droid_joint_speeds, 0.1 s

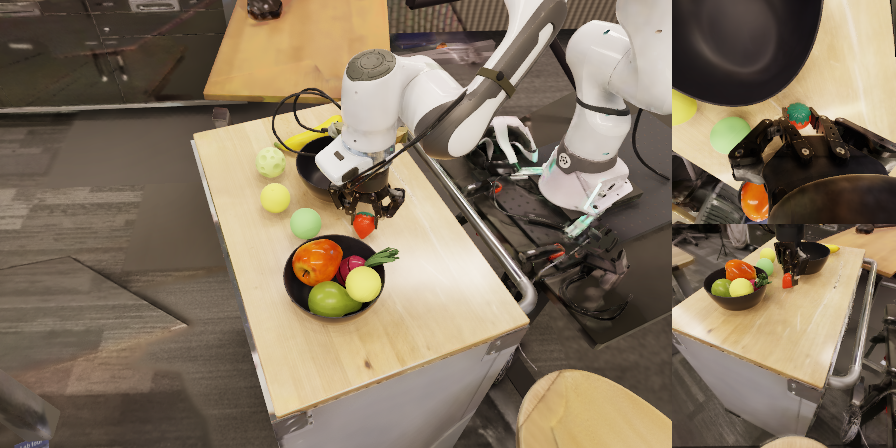R joints 11 13 -9 -123 1 134 -55, 557 14 28, -2 -2 -100, -82 57 1, 40. Camera 843 557 728, -25 -60 -76, -92 38 0

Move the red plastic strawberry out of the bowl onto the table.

[0.00, -0.01, 0.00, -0.01, -0.01, -0.01, 0.00, 0.94]
